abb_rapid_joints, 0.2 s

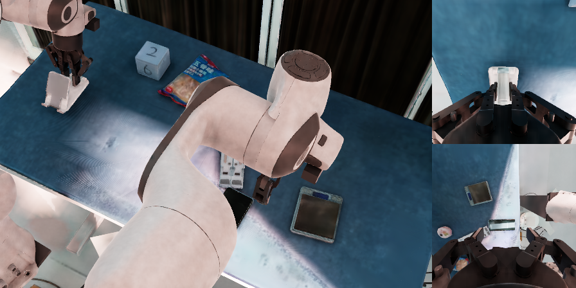R joints 1 -40 -1 -153 1 111 45, 325 -249 300, -3 3 -100, -100 1 3, 85. L joints 17 18 1 -127 4 131 -36, 458 403 71, -26 -2 -97, 9 -100 0, 22. Camera -158 -399 1193, 47 27 -84, 50 -86 0
T_ROB_R: MoveAbsJ [0.7,-40.5,-1.1,-153.3,0.8,111.3,44.6], vmax, fine, tool0;
T_ROB_R: g_MoveTo 84.9;
T_ROB_L: MoveAbsJ [16.5,18.4,0.9,-127.4,3.9,130.8,-36.1], vmax, fine, tool0;
T_ROB_L: g_MoveTo 21.8;

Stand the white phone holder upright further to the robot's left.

T_ROB_L: MoveAbsJ [16.6,22.3,0.9,-124.7,3.4,131.8,-36.8], vmax, fine, tool0;
T_ROB_L: g_MoveTo 0.1;
